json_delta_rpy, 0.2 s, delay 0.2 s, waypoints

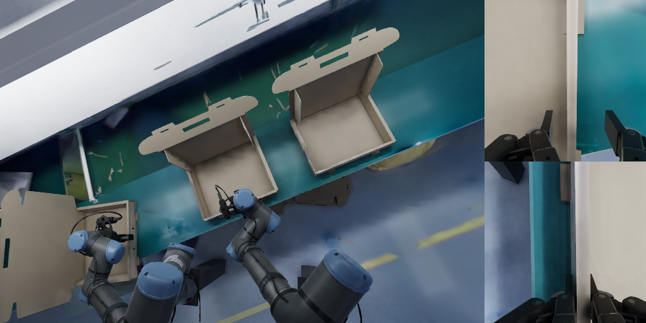R 381 36 41, -2 22 -98, 91 41 7, 13. L 205 569 89, 0 0 -100, 17 -99 0, 50. Camera 306 -204 1323, 21 18 -96, 5 -98 -18

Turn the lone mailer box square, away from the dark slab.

{"right": {"position": {"x": 0.1, "y": -0.7, "z": 7.1}, "grip": 0.52}, "left": {"position": {"x": 0.0, "y": 0.0, "z": -0.2}, "rotation": {"roll": 0.0, "pitch": 0.0, "yaw": 0.1}}}
